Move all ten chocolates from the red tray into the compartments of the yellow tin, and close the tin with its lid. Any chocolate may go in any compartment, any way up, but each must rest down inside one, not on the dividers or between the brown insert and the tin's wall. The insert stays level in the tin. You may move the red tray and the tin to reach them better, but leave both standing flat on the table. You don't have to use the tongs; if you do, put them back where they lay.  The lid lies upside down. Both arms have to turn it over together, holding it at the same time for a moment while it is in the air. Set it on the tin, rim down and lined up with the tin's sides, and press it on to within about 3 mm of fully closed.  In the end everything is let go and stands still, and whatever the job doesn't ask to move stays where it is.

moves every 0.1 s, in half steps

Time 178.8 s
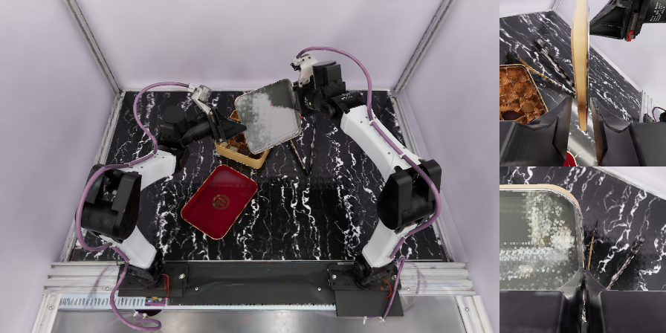C559 R534679409463558573588498547002 L494678389587500549540443428018

L502498502502500502478
L500498502502500502488
L500498500502500500488
L500500500502500500488
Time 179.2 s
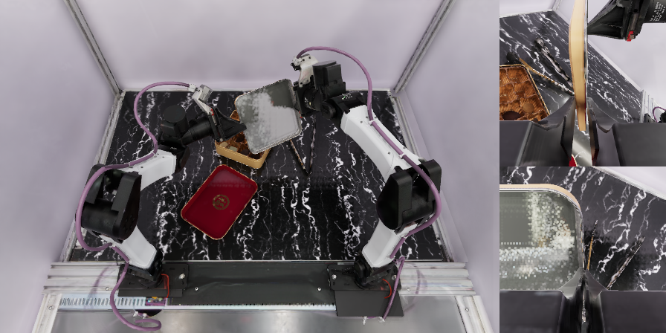C559 R534679409463558573588498547002 L495678389587501549540443428013

R502474496513500507499 L498482496512500503490
R505452489525500511499 L497466490525500506490
R505450489536500518499 L497464490535498512490
R501444490546498521499 L495458490546498515490
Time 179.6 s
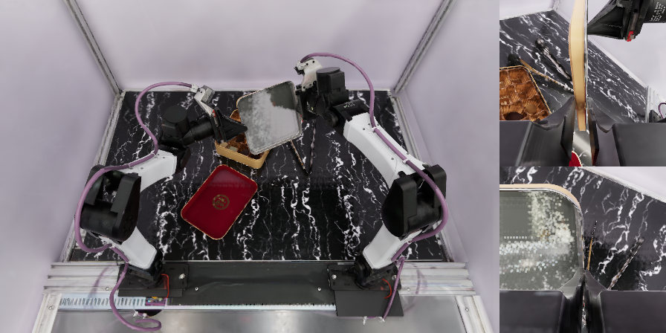C559 R536679407462551577589499545002 L496677388588501547541450424013

R496446498555496525499 L491460495554496519490
R490452505557496528499 L488466499557494522490
R489458509557494528499 L488472501557494522490
R489458509559494528499 L488472501559492524490
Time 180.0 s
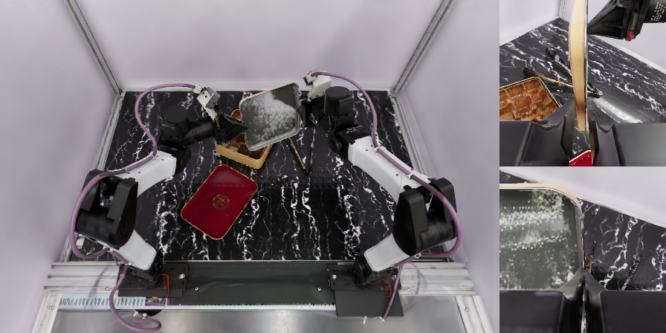C559 R536678407458528586590499544002 L496676388589501546545473415013

R487470511553492525499 L488470501556492520490
R487482511546492521499 L488470499552492519490
R487490511538494516499 L490470497546494513490
R487500511527494511499 L487474495537494510490
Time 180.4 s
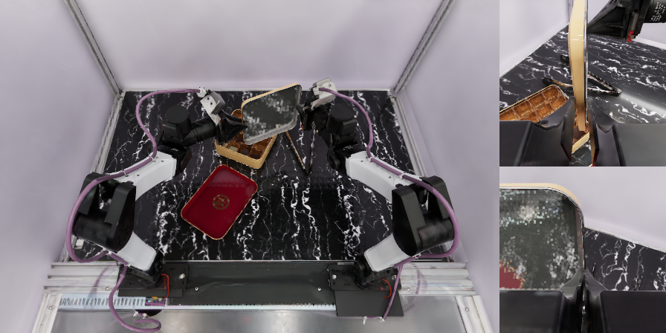C559 R536677408456506590590499544002 L496675389588501547547496412013

R487504507527494513499 L489478493537494512490
R490504503532494515499 L491478491540494514490
R492504501525494511499 L493486491533496511490
R492502501517494506499 L493492495523496506490
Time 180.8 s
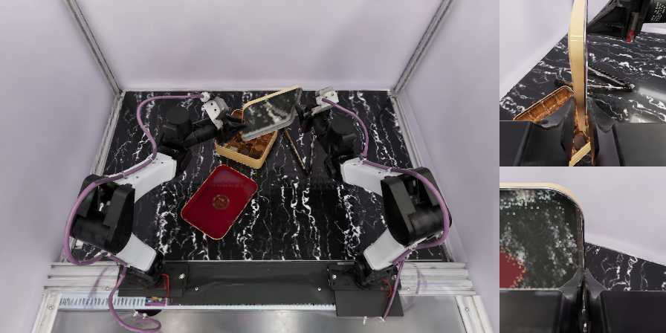C559 R535678409456491589590500544002 L496675389588502548547510412013

R492500501510494501499 L493496495514496501490
R494500499506494499499 L494502497508498499490
R494502499504494500499 L494508497506498499490
R492502499504494498499 L494514499504498500490
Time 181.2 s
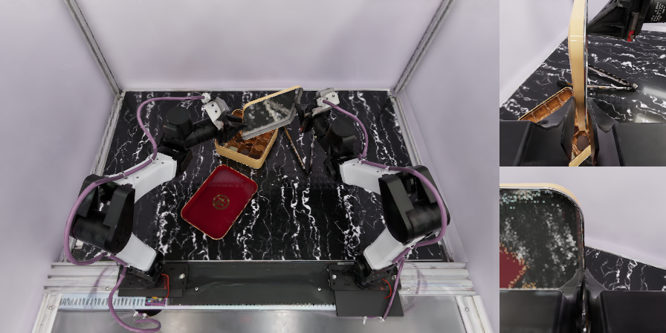C559 R535677409456489589590500545002 L496675389588501548547513413013

R492504499502494498499 L494514499
R492504497 L494514499
R494504497 L494514497
R494504497 L494514497
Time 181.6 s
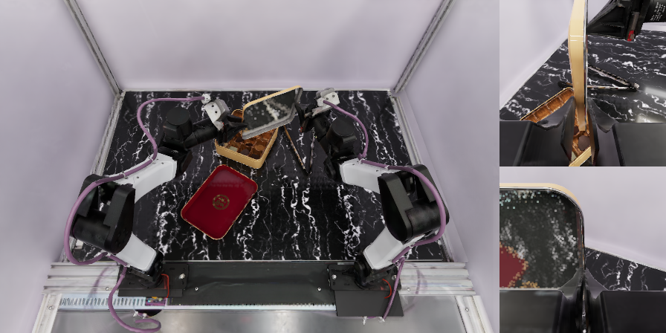C559 R535677409455488588589499546002 L496675389588500548547514413013

R496504498 L496512496
R498504498 L496510498
L496506500
L498504500
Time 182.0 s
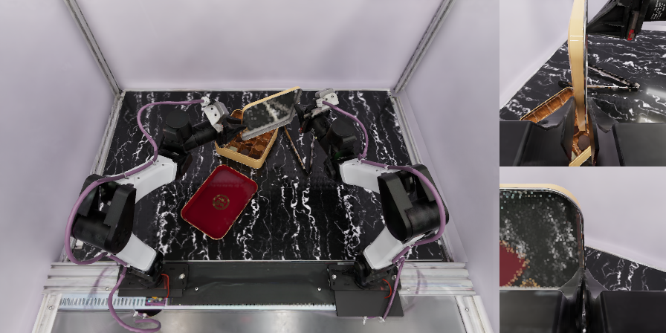C559 R535678409453488588588498547002 L495676389588500548548515413013

L498504500
L500504500
L498504500
L500504500
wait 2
R502500500500502500519
R502500500500502502519
R502498502500502502517
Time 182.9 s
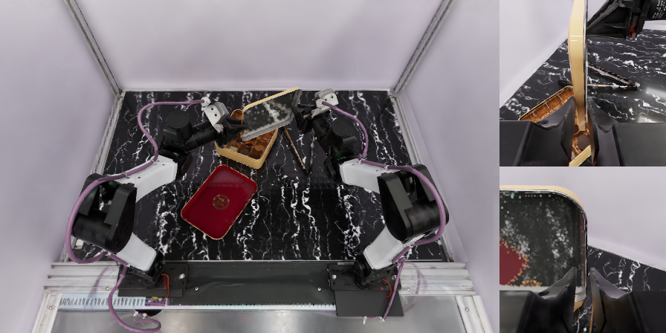C559 R534678408452489587588498548019 L495677389587500548548514413013

R504496504
R506494503 L500496498
R504494504 L500496498
R504496504 L500496498
R516486478504502502500 L500496498
R529476453508502503500 L500496498
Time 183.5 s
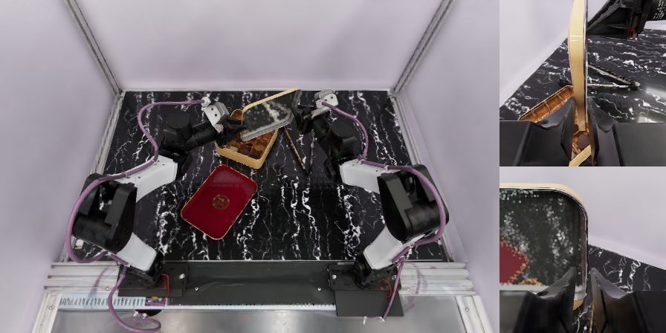C559 R535680407452490587588498548020 L495677389587500549548514413013

R539466432511502505500 L500496498
R542452421510502503508 L500496498
R548454423508502503508 L500496498
R550476420500502500506 L502496498
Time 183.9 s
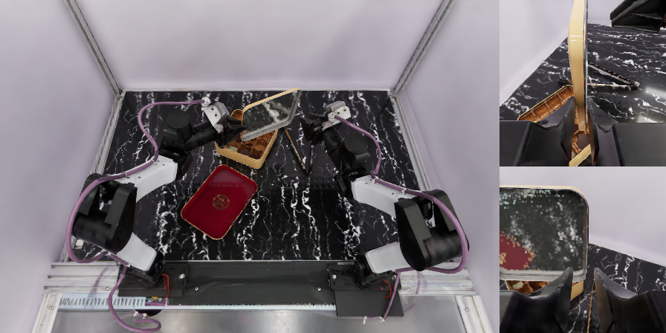C559 R541674395454486588589498546028 L495677389587500549548514413013

R536502444494502497500 L502496498
R532518444483500494518 L500484496504500504490
R534522442475500491518 L497472494511498505490
R547528427469500487513 L495460494515498507490
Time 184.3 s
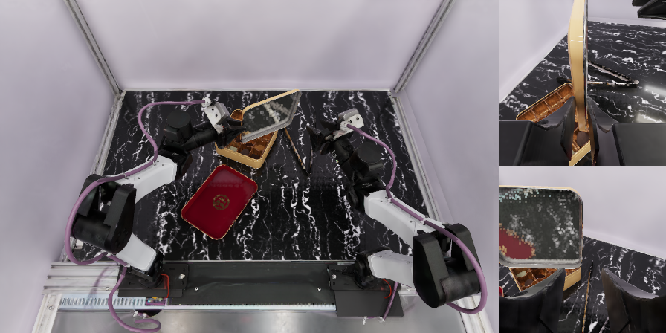C559 R547672386455489589589498545046 L495677388587502549548514413013

R536522442475500491500 L494458497517496504490
R534532440471500489518 L496466504517494512490
R532552438464498486518 L497476512518494518490
R543554425460500484512 L498480518519492526490
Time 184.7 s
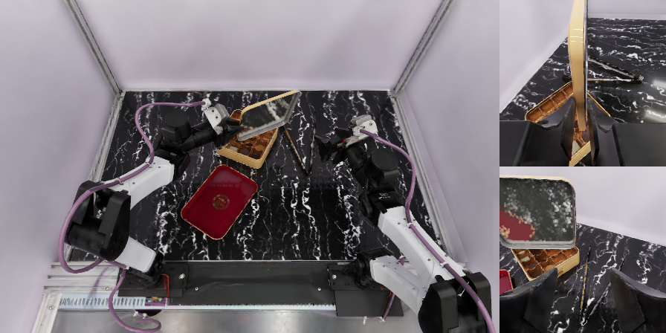C559 R554671376457498590590499543063 L494676388586505550548521415013

R532536438471500487500 L502474516518494520490
R532530436471498487516 L502468518522494522490
R532528436467498487516 L502468518523492526490
R541518429469500487512 L500466520525492528490
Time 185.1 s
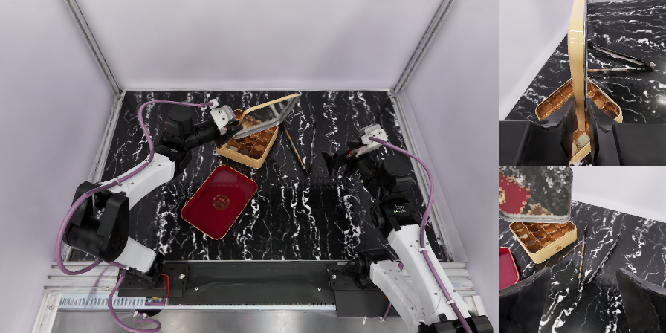C559 R560675367459511591591500541079 L493678389584513553547530417013

R535504428475498489508 L501486526524492538490
R527502431477494490507 L501506534523490544490
R513514454477494492505 L499508534523490550490
R501522474479492494500 L498506536525490552490
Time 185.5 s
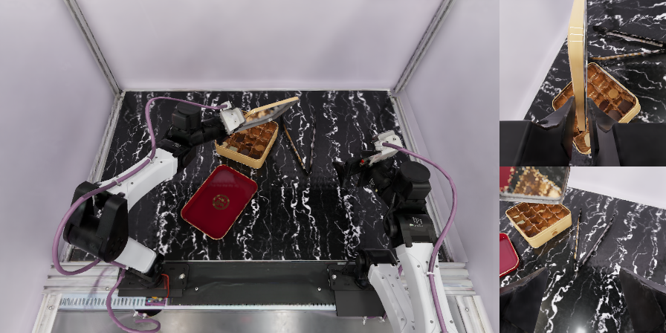C559 R566674359462519591592499539086 L493679392579524557542546422013

R493520487486492497500 L496506535526488554490
R491508493492492497500 L492502535528488555490
R493496495498494498500 L494498535530488555490
R494492497 L492494535530490555490
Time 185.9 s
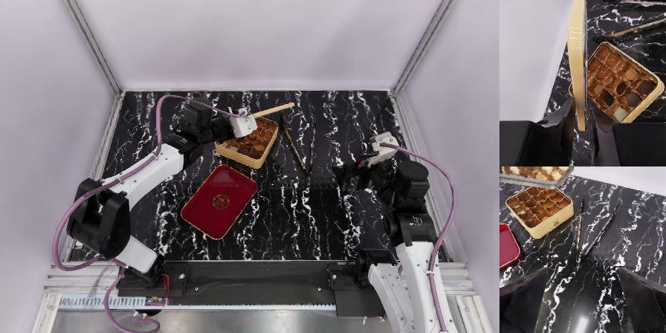C559 R566677358461524589592501540086 L492681395568537564532564430013

R496490496 L492492537530490553490
R496490498 L492488537530490553490
R496490498 L492486537532488553490
R496490498 L494484537532488553490
